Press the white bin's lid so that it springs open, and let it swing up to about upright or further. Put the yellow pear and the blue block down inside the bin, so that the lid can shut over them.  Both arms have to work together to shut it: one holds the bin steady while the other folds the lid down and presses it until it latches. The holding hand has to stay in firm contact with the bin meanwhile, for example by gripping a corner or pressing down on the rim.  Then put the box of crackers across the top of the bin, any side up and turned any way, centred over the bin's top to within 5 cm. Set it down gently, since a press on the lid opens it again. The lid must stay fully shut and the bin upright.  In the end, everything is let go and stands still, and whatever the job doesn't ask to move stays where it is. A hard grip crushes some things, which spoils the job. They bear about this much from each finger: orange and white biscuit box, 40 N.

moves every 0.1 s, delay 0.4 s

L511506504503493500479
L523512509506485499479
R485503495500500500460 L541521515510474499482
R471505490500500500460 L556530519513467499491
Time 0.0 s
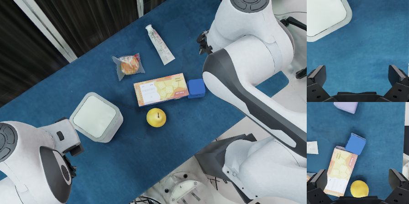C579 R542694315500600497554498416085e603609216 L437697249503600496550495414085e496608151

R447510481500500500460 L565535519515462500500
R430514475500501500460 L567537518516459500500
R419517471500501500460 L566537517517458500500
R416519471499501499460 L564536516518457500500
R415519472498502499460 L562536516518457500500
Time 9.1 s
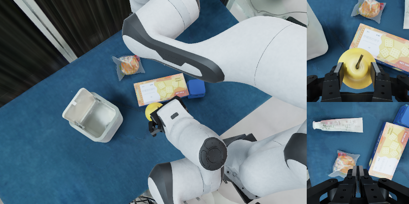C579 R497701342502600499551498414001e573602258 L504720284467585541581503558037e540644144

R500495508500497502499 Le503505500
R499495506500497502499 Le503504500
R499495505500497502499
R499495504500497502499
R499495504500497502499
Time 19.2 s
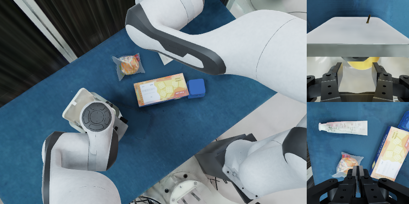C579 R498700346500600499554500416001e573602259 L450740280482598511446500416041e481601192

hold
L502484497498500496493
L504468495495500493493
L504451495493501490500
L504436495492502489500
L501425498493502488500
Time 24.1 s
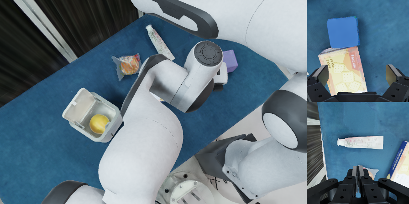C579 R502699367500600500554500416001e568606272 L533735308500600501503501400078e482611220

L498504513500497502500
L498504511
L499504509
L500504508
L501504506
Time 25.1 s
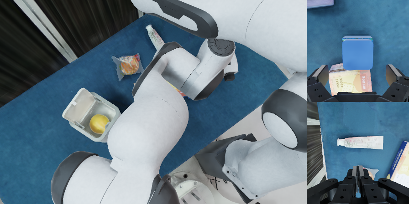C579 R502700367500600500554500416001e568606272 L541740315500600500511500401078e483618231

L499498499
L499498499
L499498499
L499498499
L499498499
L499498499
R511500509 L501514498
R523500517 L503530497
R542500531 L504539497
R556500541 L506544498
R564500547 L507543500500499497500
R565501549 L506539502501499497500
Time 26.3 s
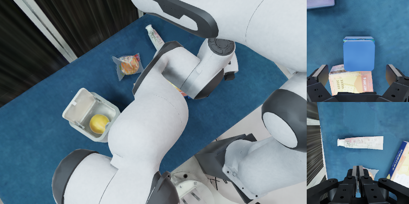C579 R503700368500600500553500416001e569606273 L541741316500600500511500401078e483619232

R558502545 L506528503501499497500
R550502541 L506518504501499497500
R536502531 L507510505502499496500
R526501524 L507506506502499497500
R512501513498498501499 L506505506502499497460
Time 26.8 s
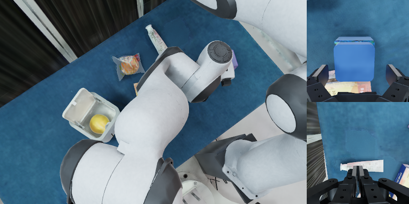C579 R525699383501600501552500415001e572607276 L540753314497600499511499401078e485623237

R503500506498498501499 L506505506502499497460
R498500501498498501499 L505505505501500497460
R497499499 L504505503501500498460
R497499499 L502504501500500499460
R497500499 L501504500500500499460
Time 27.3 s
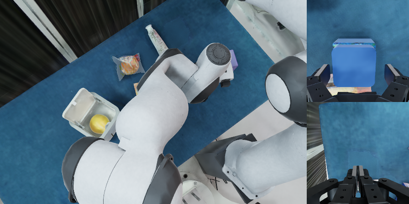C579 R539700394501600501552501415001e574609281 L541756314498600499512499401070e485624238

R497500499 L501504500500500499460
R497501499 L501504500500500499460
L501504500
L501504500
L501504499
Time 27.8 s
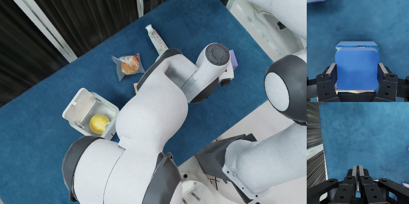C579 R539700394501600501553500415001e573609282 L542756315500600500512500401052e485625239

L501504499
L500492499
L500480499
L499453499499503500490
L498426498499507500490
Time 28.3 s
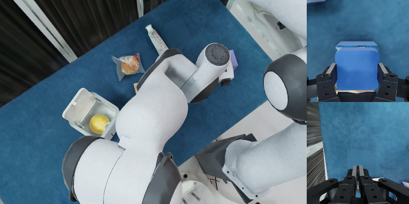C579 R538700394500600500554500416001e573610282 L542756315500600500512500401052e485624238

L493402494499511501490
L487388489499514502490
L469391479498516503490
L453401469498518503490
L431425459497519503490
L416447450497520503490
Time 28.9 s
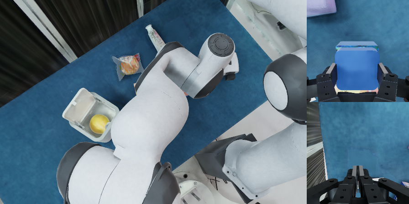C579 R538700394500600500554500416001e573610282 L544741318503600502507501400052e483620233

L405471443497519503490
L402485439497518503490
L403493438498517503490
L405495438498516503490
L408495440499515502490
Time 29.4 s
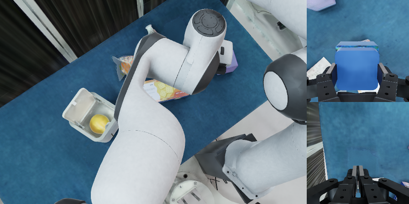C579 R538700394500600500554500416001e573610282 L527711315503600502486503401052e482607211

L410495441500515502490
L412495443500516501490
L414495444500517500490
L423495449500516499490
L431496453500515499490
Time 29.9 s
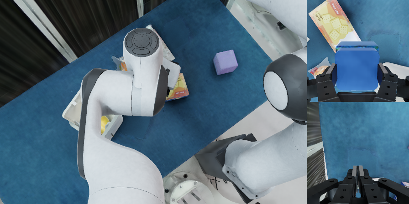C579 R538700394500600500554500416001e573610282 L490709302501600500467500406052e485602191

L449496460500511499490
L463497466500508499490
L482497475500505500490
L494497481500504500490
L501496484500503501490
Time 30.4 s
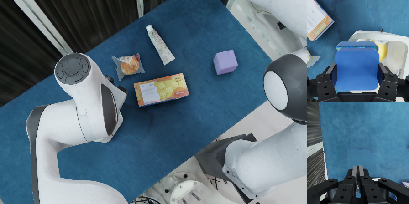C579 R538700394500600500554500416001e573610282 L457709288500600500451500413052e486601181

L503496486
L503496486e506501484
L503497486e505501484
L504497487
L503497490
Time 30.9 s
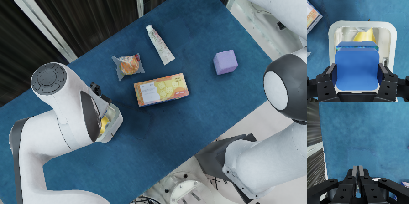C579 R538700394500600500554500416001e573610282 L450709284501600500448500415052e486601180

L502497494
L501498497
hold
hold
hold
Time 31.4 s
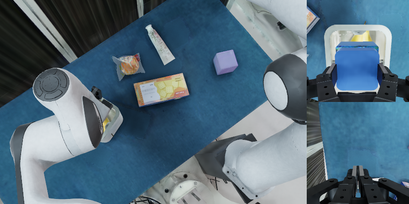C579 R538700394500600500554500416001e573610282 L450708281499600500446500416052e487601176

hold
L500501502
L500501502
L500501503
L500501503
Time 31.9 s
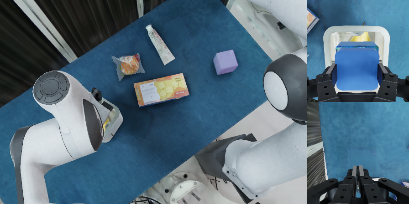C579 R538700394500600500554500416001e573610282 L450708280499600501446500416052e487601174

L500501503
L500500503
L500499503
L500499502
hold
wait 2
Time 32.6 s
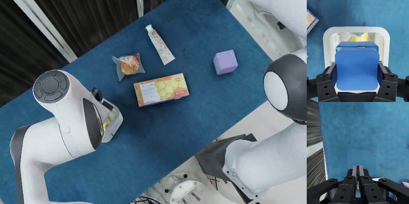C579 R538700394500600500554500416001e573610282 L451708280500600500446500416052e487601175

hold
L500515499
L500530499
L500536500
L499546501
L499550502
L500538502
L501537502
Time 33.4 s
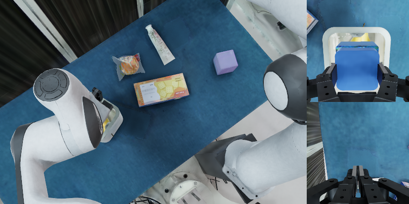C579 R538700394500600500554500416001e573610282 L451711280501600499446499416052e486601177

L501536503
L501532503503499502490
L502528502503499501490
L502523501503499501490
L501520501503499501490
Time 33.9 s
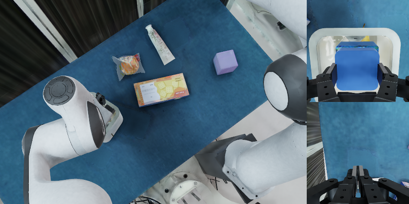C579 R538700393500600500554500416001e573610282 L450725280502600497445499416052e481601185

L501513501503499502490
L500509501503499502490
L500505501503499502490
L500505501503498502490
L500505501503498502514
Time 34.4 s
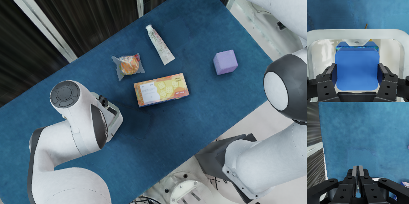C579 R538700393500600500554500416001e573610282 L451733280502600497445499417052e478601191

L500505501503498502511
L499505500502499501511
L499504498501499501505
L498501499
L498499500
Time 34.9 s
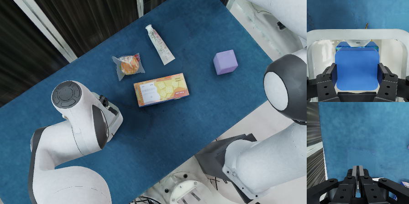C579 R538700393500600500554500416001e573610282 L451734281501600498445499416055e478601192

L499498501
L499498501
L500498501
L500498501
L500498501
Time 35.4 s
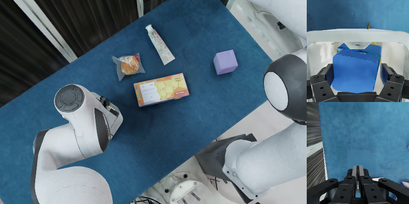C579 R538700393500600500554500416001e573610282 L451736280500600499446500416063e478601192

L500490501
L500481501
L499469501
L499459499
L498449498
L497442498
L498456497
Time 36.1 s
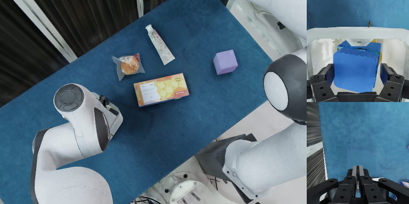C579 R538700393500600500554500416001e573610282 L451734281500600500446500416063e479601191

L500471496
L502487494499501497500
L504496493498501496500
L504499494498501496500
L504499494498501496500
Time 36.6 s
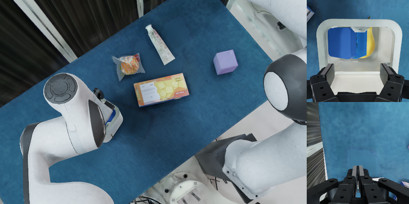C579 R538700393500600500554500416001e573610282 L449719283497600501447499415063e483601183

L503498496499501496500
L503498498500501497500
L503497500
L503497501
L503498501
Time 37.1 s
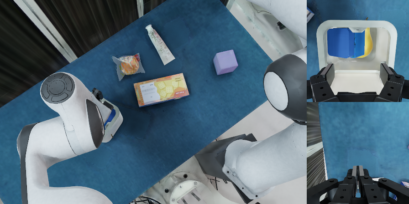C579 R538700393500600500554500416001e573610282 L449717282498600500447499415063e484601181

L502499501
hold
hold
hold
hold
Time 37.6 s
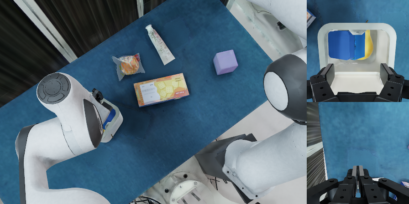C579 R538700393500600500554500416001e573610282 L449717282500600500446500416063e484601181

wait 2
R492508492503497499540 L505507514500500500460
R483516484506494498540 L510514529501500501460
R471529469510488496540 L518524553502500501460
R461537455513484494540 L524534574503499502460
R456542446514482493540 L525540581503500502460
R456543442515482493532 L524542582502500502467
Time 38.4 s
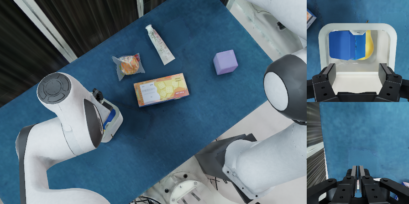C579 R537701394500600501554501416008e573609281 L450717282501600500446500416055e484601182

R458542442516482493523 L518537570502499501476
R460541444516482494514 L513531559502499501485
R461541446516482494500 L506521541502499501494
R460541448516482494500 L502513528
R463538454514483494500 L500507518
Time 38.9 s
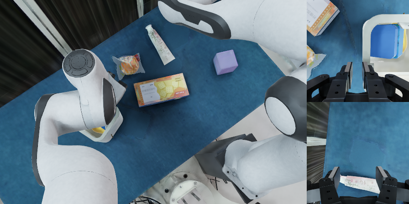C579 R521715380505598518570509429055e571607275 L459725302499600502445501416011e477602198

R465535459513485495500 L499503513503500501500
R471529472510488496500 L500503511503500502499
R477524482508491497500 L500503510
R486515494505495499500 L500504508
R493508503503498499500 L501504506
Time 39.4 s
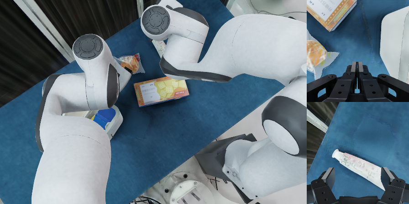C579 R507730362507592538585515449064e568606270 L461731312499600502446501416001e472606210

R498504507 L500503503
R499502509 L499501501
R499501509 L498500500
R499501509 L498499500
R498502508
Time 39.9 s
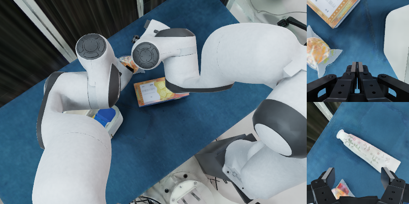C579 R498738351505588547591516461064e564607271 L461731314498600504445502416001e471607211

R497502506
R496502504
R497501502
hold
hold
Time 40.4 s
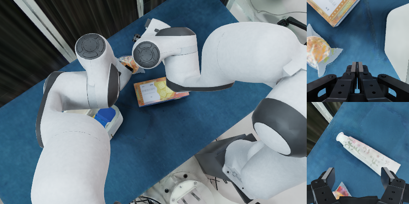C579 R499738353505588548591516461064e563607272 L461731314498600505446503416001e471607211

hold
R502499500
R502499500
hold
hold
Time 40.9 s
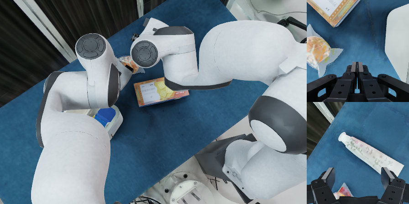C579 R498738354505587548591516461064e562608273 L461731314498600505446503416001e471607211

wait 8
L493490505500500497499
L487480512501500495499
R494494484496506503460 L476464522503500491499
R488490468493512505460 L469451528503501488499
R479482444488520508460 L460447519505501484499
R473477424485525510460 L455447508506502481499
R471473412482528511460 L456463483506502479499
R472471408481530512468 L460478463506503480499
R474473412481533514478 L468494448506503482499
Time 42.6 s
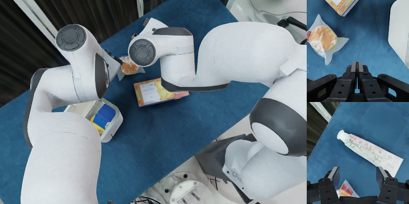C579 R497738352506589546588517456052e563608272 L455725319503600508447508416001e469607211

R476475416480536514488 L476504439506503484499
R476480418482532513500 L484507439506502486499
R475483418484528511500 L489507442505502487499
R476490423485526510500 L494503453505501490499
R478495429485526510500 L497500464505501491499
